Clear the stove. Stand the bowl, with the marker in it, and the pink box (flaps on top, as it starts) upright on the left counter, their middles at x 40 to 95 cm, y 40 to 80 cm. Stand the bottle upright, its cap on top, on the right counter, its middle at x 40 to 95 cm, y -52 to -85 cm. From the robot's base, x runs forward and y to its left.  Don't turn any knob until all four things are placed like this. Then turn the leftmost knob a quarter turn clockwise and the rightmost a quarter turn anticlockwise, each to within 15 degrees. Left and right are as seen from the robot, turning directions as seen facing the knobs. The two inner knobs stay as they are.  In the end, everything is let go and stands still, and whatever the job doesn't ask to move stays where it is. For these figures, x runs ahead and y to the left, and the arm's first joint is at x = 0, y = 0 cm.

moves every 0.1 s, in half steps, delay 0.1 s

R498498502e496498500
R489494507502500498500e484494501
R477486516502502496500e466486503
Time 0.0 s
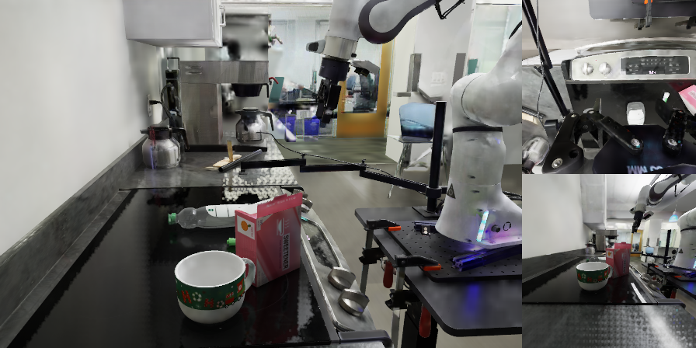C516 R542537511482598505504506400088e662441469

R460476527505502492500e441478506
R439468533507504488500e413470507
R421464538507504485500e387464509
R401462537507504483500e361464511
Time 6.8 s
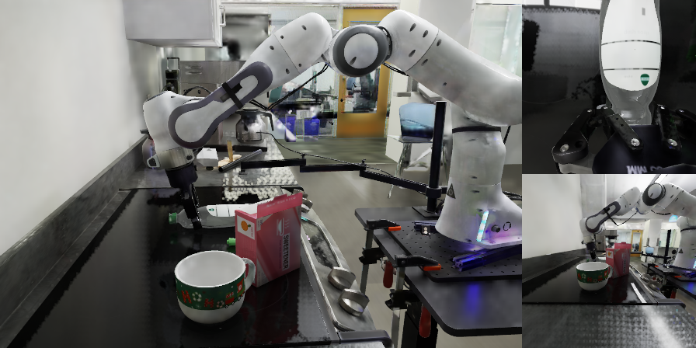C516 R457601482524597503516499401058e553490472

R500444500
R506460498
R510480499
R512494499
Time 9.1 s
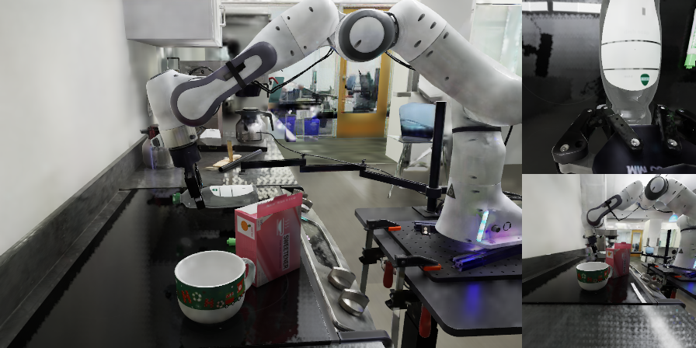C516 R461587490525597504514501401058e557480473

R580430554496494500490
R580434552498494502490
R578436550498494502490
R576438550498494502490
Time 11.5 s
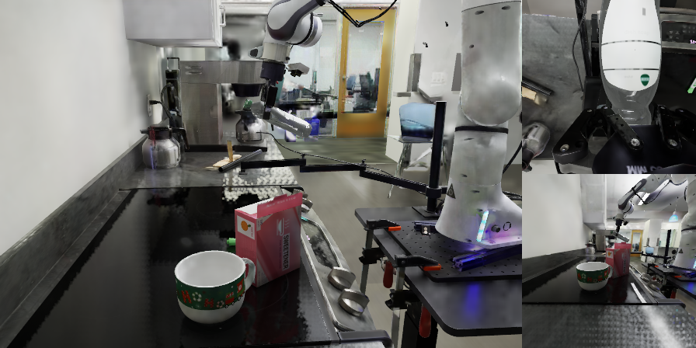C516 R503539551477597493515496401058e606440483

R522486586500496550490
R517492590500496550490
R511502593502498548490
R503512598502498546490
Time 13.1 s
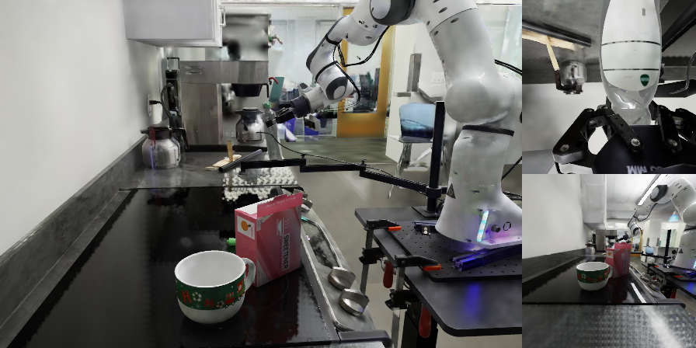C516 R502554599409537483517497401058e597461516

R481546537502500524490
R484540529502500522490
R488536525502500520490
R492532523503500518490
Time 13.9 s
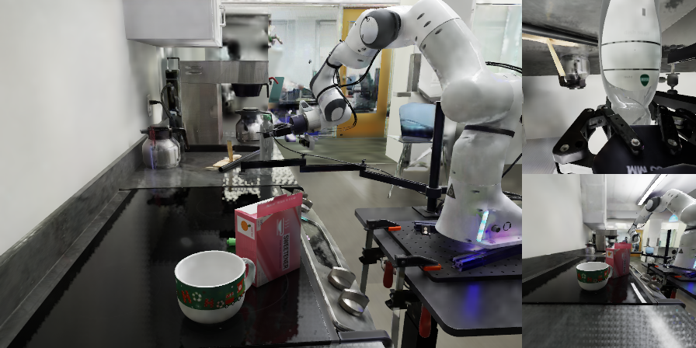C516 R499563604404524482518498402058e595473526

R499524510504502504490
R499522508504502504490
R501518508504502504490
R501512510504502504490
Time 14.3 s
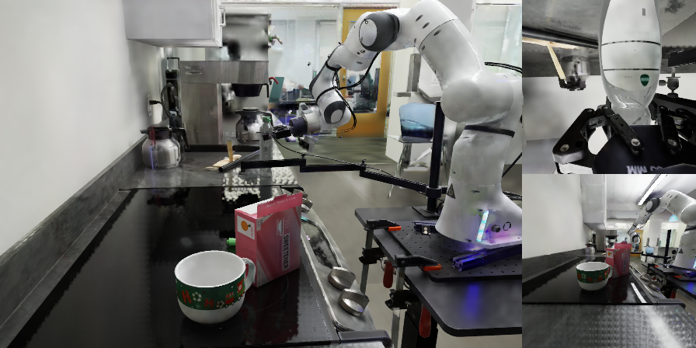C516 R499565604404524482518498402058e595474527

R501508510504502504490
R501508508
R501510508
R502508506
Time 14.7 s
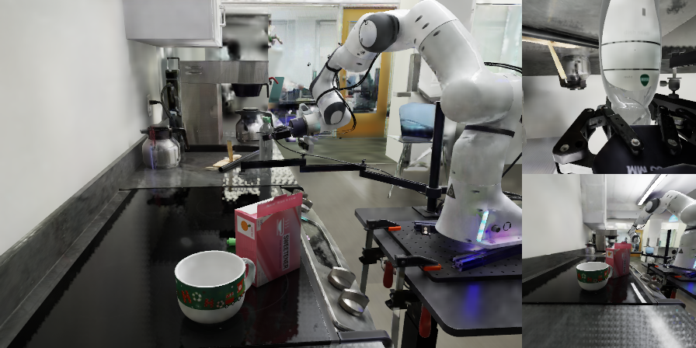C516 R499565605404522483517499401058e595475528

R502508502
R502508500
R500508498
R500508498
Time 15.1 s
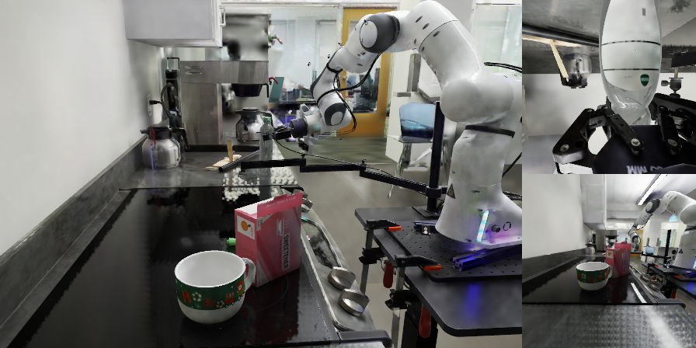C516 R499565605404521483517500401058e595475528

R500508498
R500508498
R500508498
R500508498
R500508498
R500508498500500498531
R502508498500500498531
R502508498500500498531
R500500498500500498522
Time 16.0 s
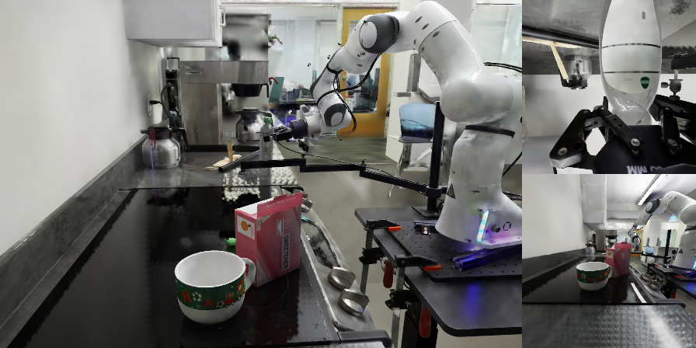C516 R500568605404522483517499401076e595476529

R528480506500500500513
R557464512
R579458514
R593456487500498500500
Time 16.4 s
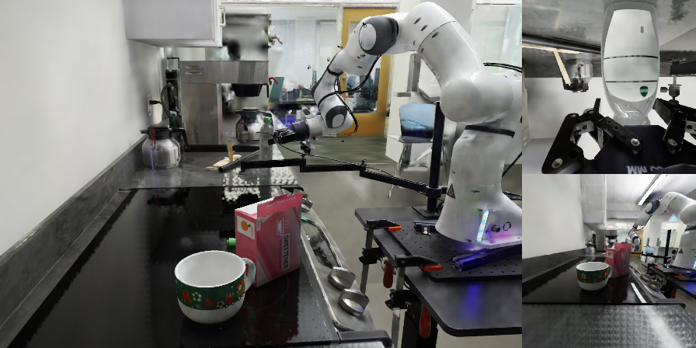C516 R504568607404524485515500401089e596476529

R598456457
R589460437498496500500
R573464411497496490460
R560468392497494482460
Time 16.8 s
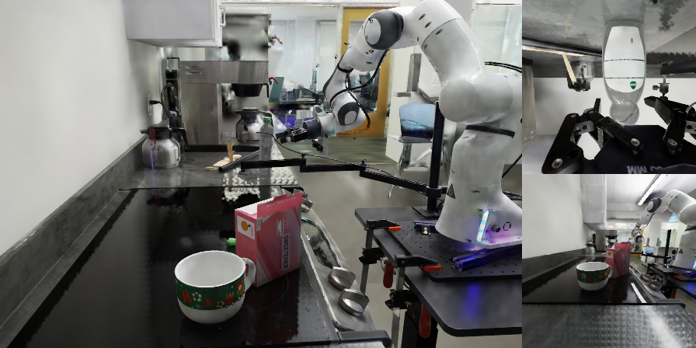C516 R516568605405526485515500401085e600470527

R551470386498496476460
R541476381500498470470
R535480376500498468480
R533482378500498468490
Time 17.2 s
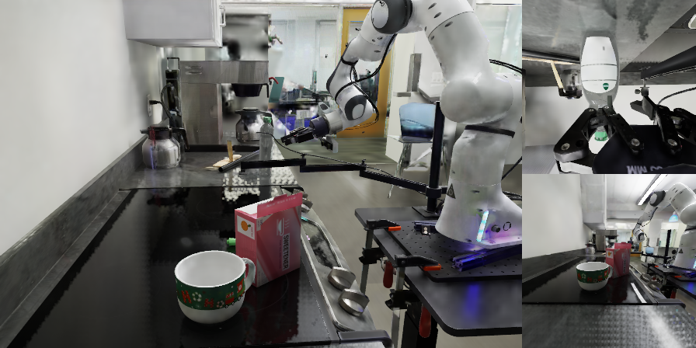C516 R520568592409538483517499402045e602460519

R529484378498500468500
R529484378496502468500
R527484382496502468500
R523484381496502468500
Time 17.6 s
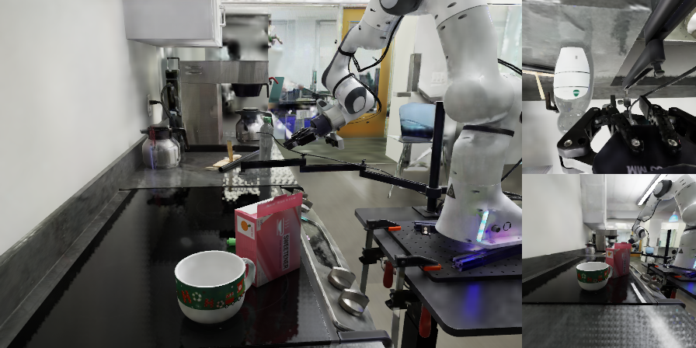C516 R522570577416552483518497402044e602451508

R519484383496502468500
R515486387498504470500
R509486386498504470500
R505488384498504468500
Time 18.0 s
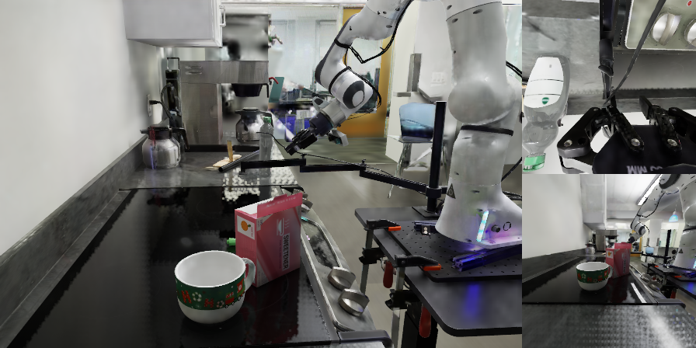C516 R522572563426565484517495402044e604445497

R503488388498502470500
R496488391498504470500
R494488393498504468500
R492490399500504470500
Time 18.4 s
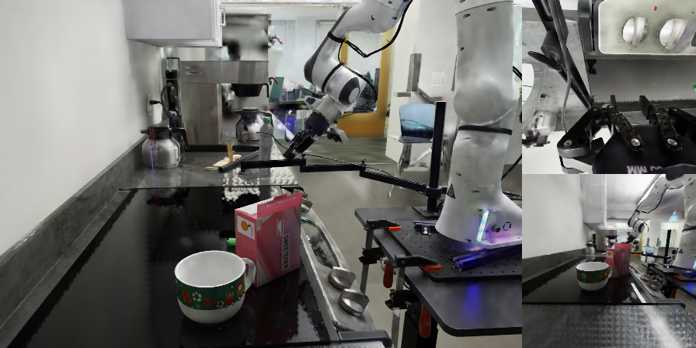C516 R520573548437576484516493401044e605441489

R487490401500504470500
R484492400500506470500
R483494406500506470500
R479494408500506470500
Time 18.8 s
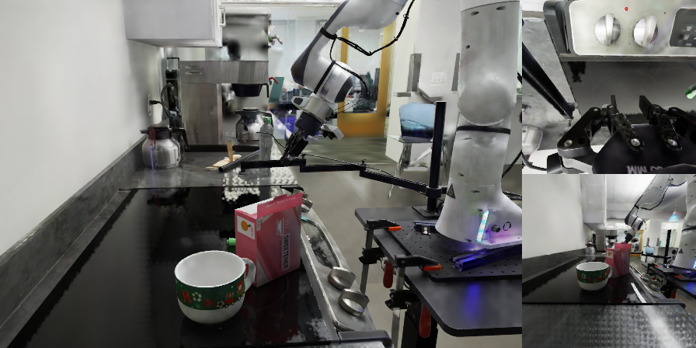C516 R516575535450586485514491401044e605440483

R475496410502506468500
R474496416502508470500
R472498416502508470500
R472500416502508470500
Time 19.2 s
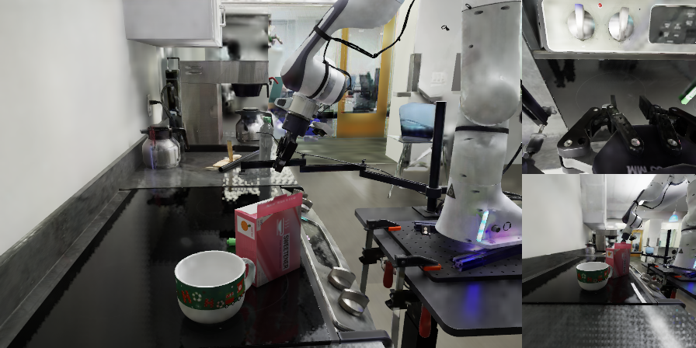C516 R510576521465593487513491401044e603440479

R472502422504508470500
R466506421504510470500
R462508421502510468500
R462512425500510468500
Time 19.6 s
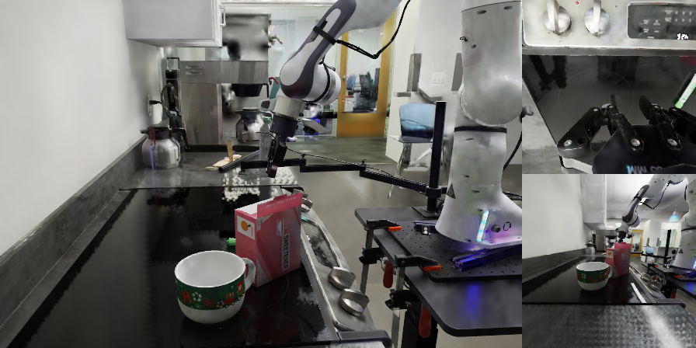C516 R505576508478597490511492401044e601440477

R463514427501510466500
R463516429503510464500
R465516433503508464500
R465516433505508462500
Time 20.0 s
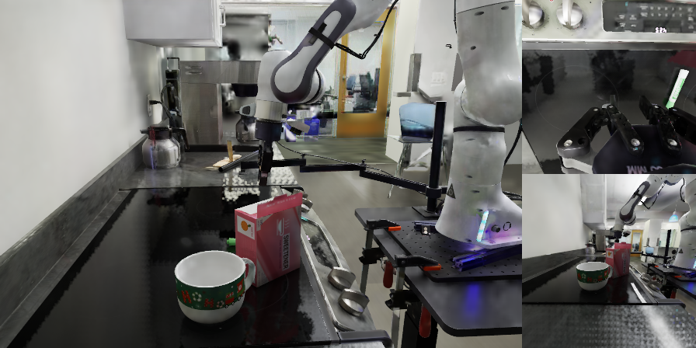C516 R499578495492599491509492401044e595443474

R465516433507508462500
R465516437507510462500
R465516435509510463500
R463514435509510463500
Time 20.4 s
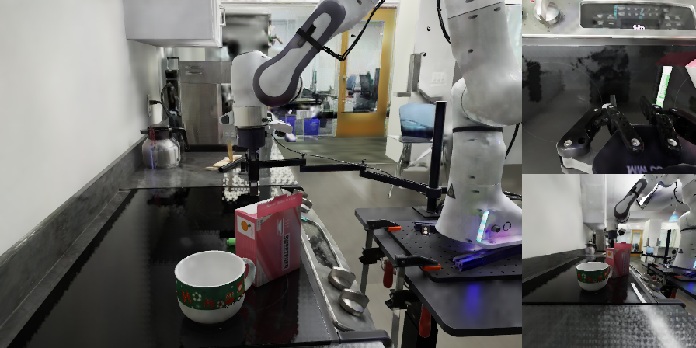C516 R494580482508599493507492401044e586448472

R465514437511508465500
R463514435511508463500
R465514435511508463500
R465512439511508465500
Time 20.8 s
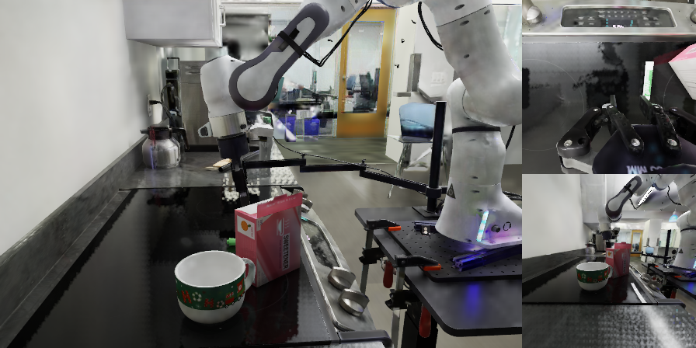C516 R489583469524597495505494400044e576455468

R471510462510508473500
R474506470510508479500
R482504479509508481500
R485498481509508483500
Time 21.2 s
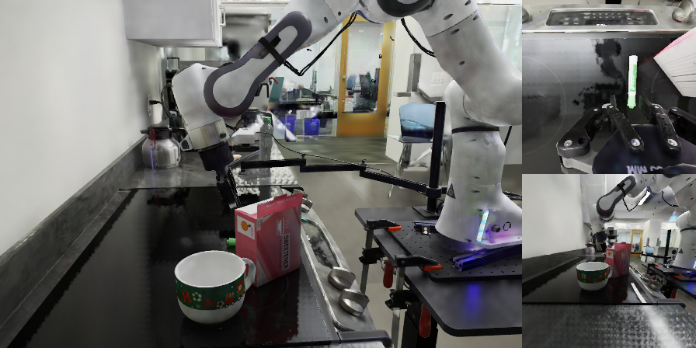C516 R485585461533594496503495400044e568463465

R487496483509506485500
R491496487509506487500
R493494491509506489500
R496494496509506489500
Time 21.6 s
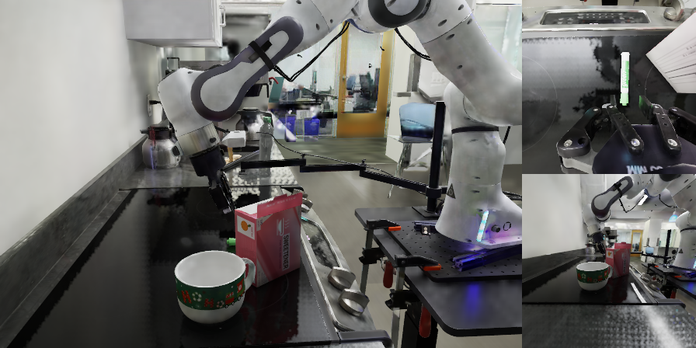C516 R483586456537593497503495400044e564467463

R498494496509506489500
R498492496509506489500
R498492498509506491500
R502492504509506491500
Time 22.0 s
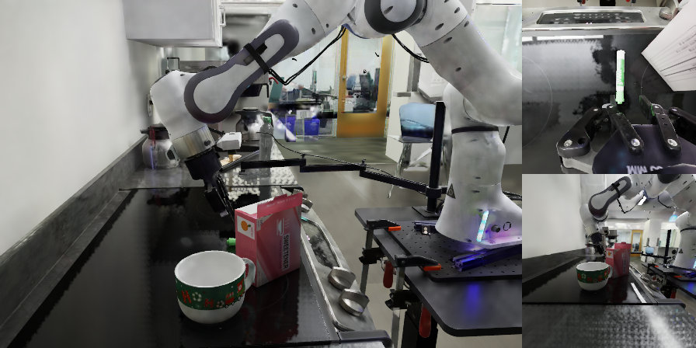C516 R481586454540592497503496400044e562470462

R503490508509506493500
R507490513509506493500
R507488513508506495500
R509488513508506495500
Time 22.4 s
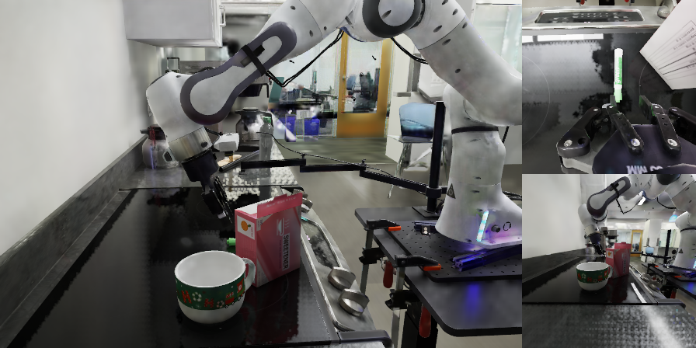C516 R481587453540592497502496400044e562472462

R509488513508506495500
R507490511506504494500
R506492506
R502496504
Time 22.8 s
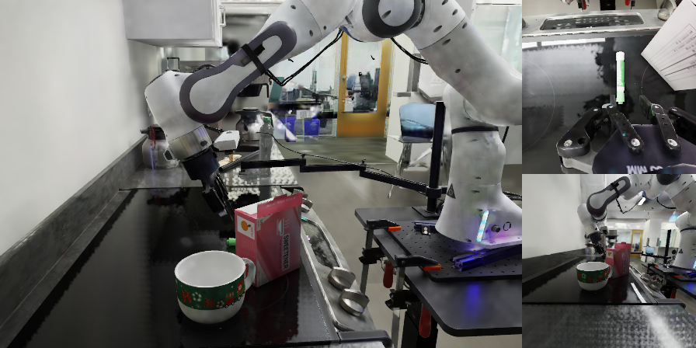C516 R482585454542591500501500400044e561472462

hold
hold
hold
hold
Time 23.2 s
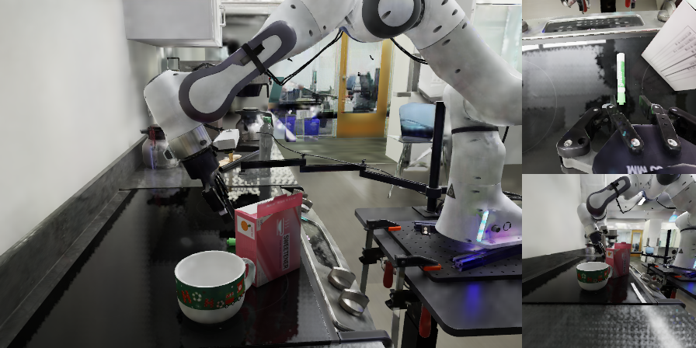C516 R482585455543590500500500400044e561472462

hold
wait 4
R512528501
R524554502
R536580503
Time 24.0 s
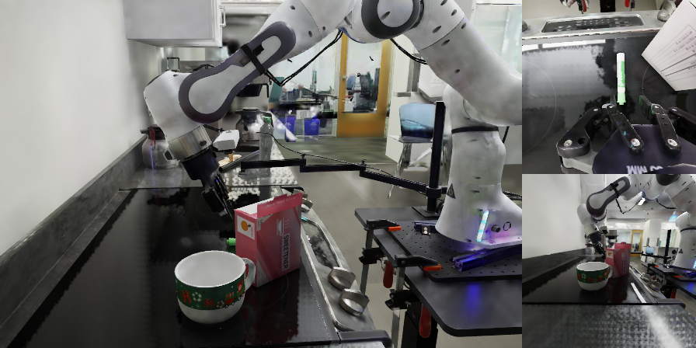C516 R483587455544590500500500400044e561473462

R542596501
R538584501
R530564500
R520538502
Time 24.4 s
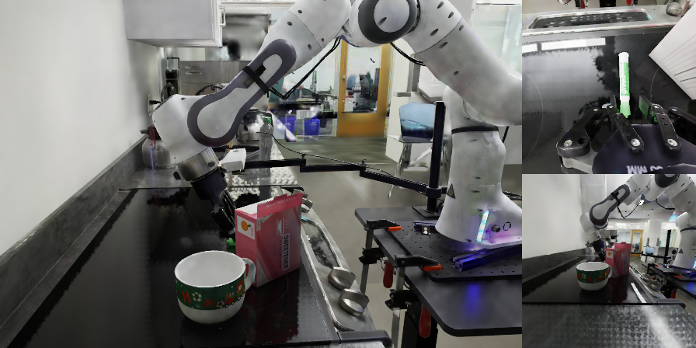C516 R488600455545589500500500400044e560475462

R512520503500500506500
R506510502500502506500
R504506502500500506500
R504504502500500506500
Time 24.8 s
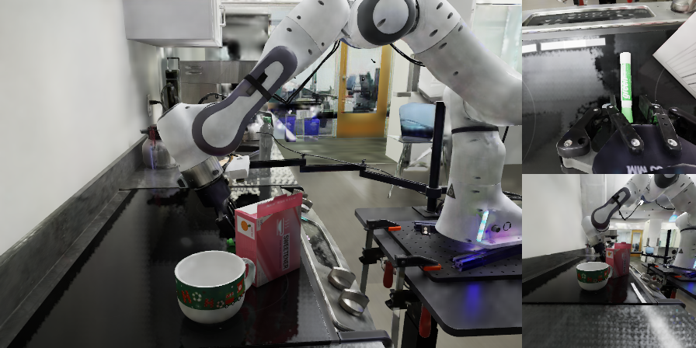C516 R489602455545589500500500400044e559475462

R504504502500500506500
R504504502500500506500
R504504502500500506500
R506502502500500504460
R508498503500500504460
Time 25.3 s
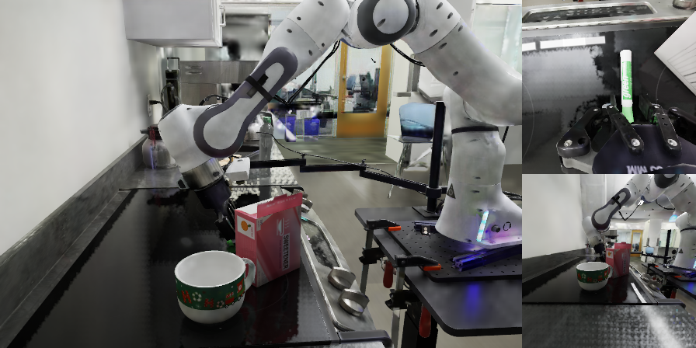C516 R489603455543590500500500400041e560475462

R508496503500500502460
R506498502500500500470
R504500502500500500480
R500500502500500500484
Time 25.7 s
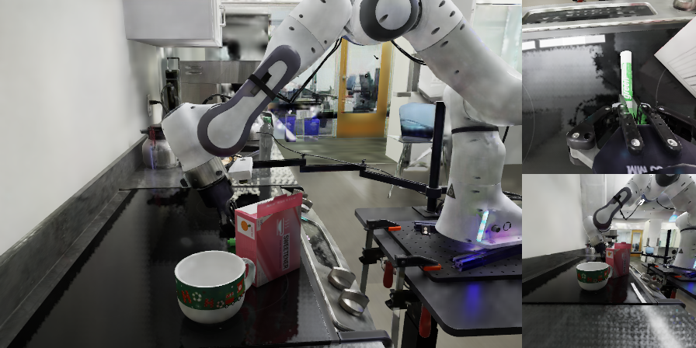C516 R490602455543590500500500400016e560473462

R498492500500500500484
R496486500500500500484
R488462493
R479438486
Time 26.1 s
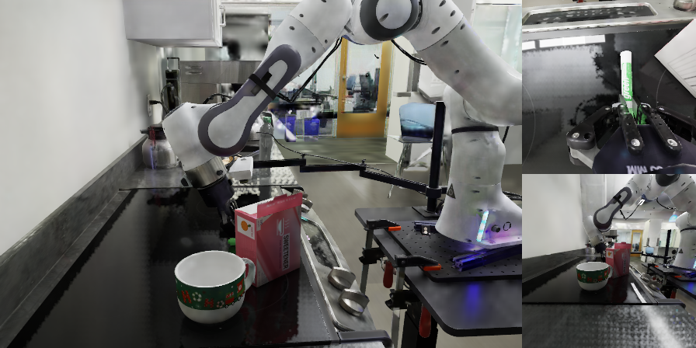C516 R490602455542591500500500400016e561472462

R464426475502502504490
R453422462501502508490
R446426450507506519490
R442432443510510527490
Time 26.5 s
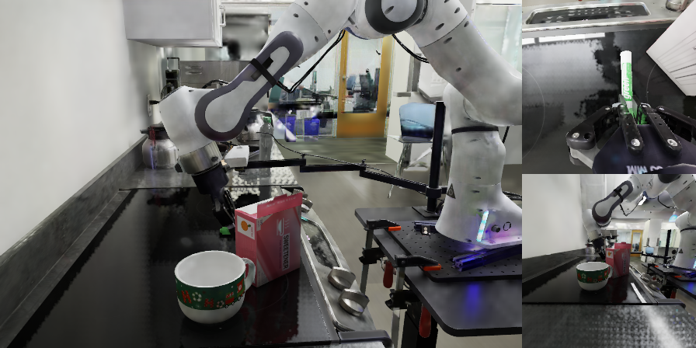C516 R484592452536593500499500400016e564469461

R440436441511512535490
R442440443513512541490
R450440448513514543490
R455440452511514545490
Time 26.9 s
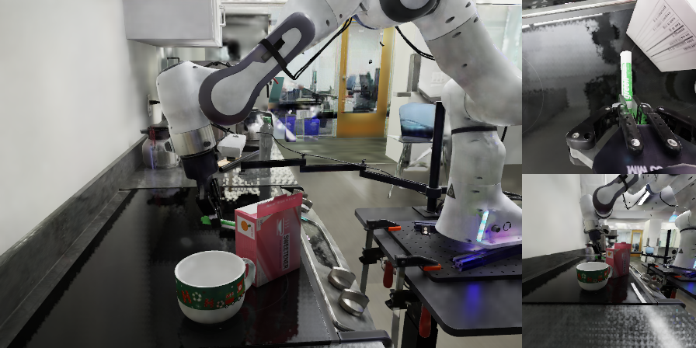C516 R473583443517599503494504400016e568463458

R461436453511514545490
R465434453509514545490
R470434450509514545490
R474434446507514545490
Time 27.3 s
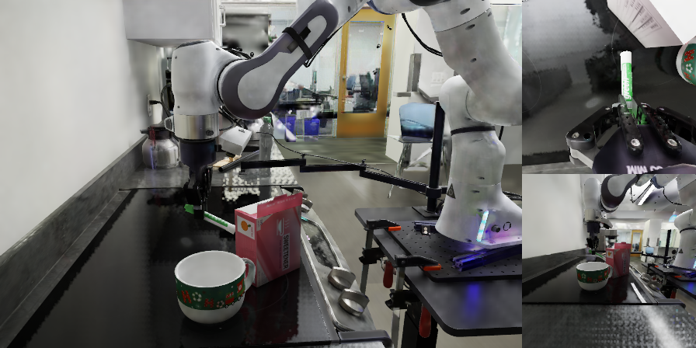C516 R466574435492600506487505401016e575457454

R478434442507516545490
R483436439505516544490
R489440433503514544490
R495446429503514544490
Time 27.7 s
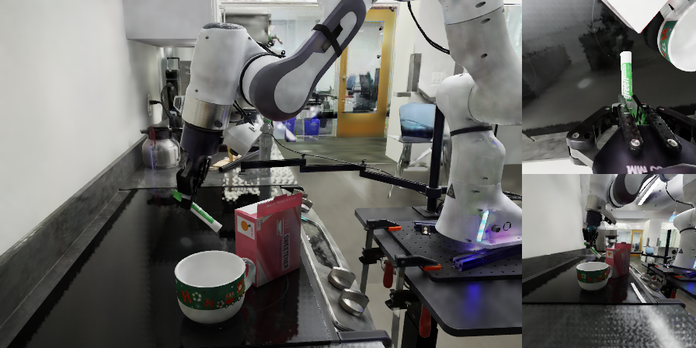C516 R462565425469595509480503402016e583452450

R506456424501512536490
R512464421500510528490
R518476419501508516490
R520482419501506510490
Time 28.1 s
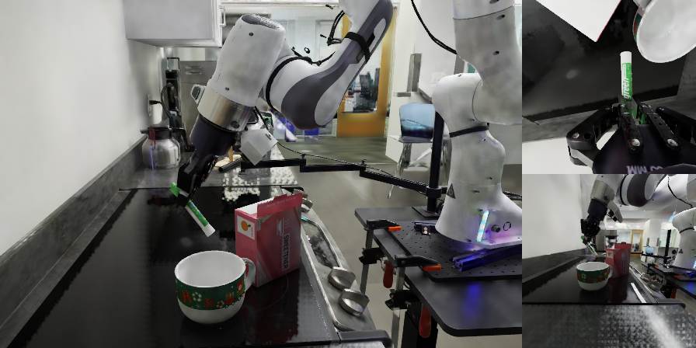C516 R464560413455589511476500403016e588449446

R520490427502506504490
R519494439502506502490
R515498455504506500490
R506498476506506500490
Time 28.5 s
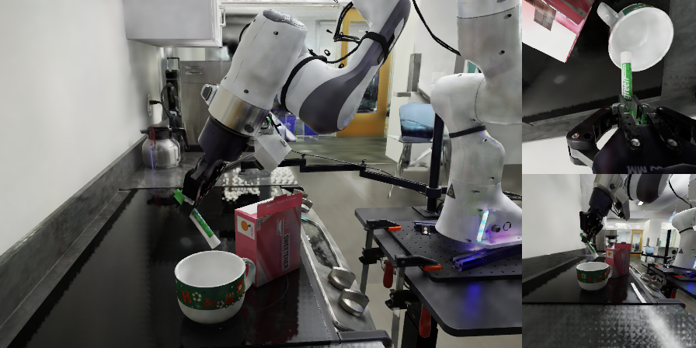C516 R468559401453588508477497403016e590449443

R503498482506506500490
R503498486508506501490
R503498486508506501490
R503500486508506499490
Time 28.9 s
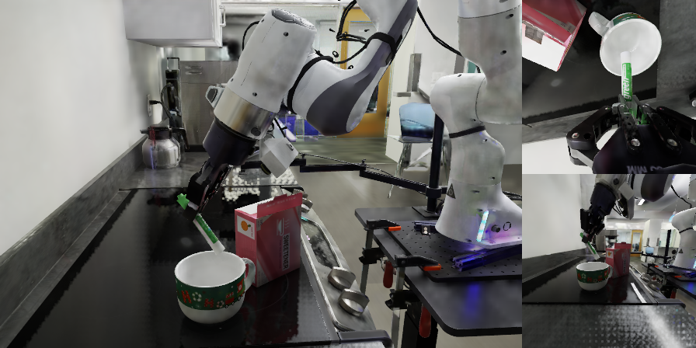C516 R471560397453588509477497403016e591449442

R501500486506506498490
R499498488506506500490
R497498488506506500490
R497500488506506500490
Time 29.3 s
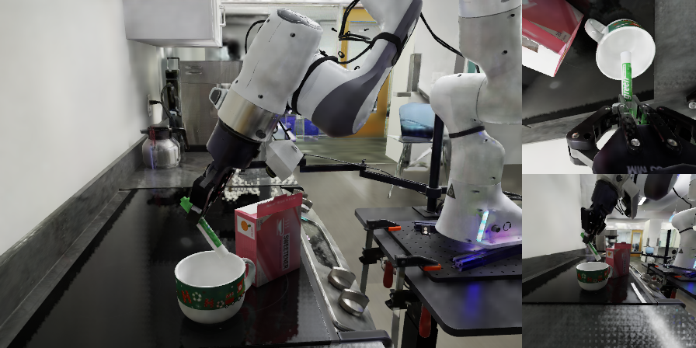C516 R472560395453588508477497403016e591449441

R494500494508506501490
R492500497508506499490
R490498501508506499490
R488498503506506500490
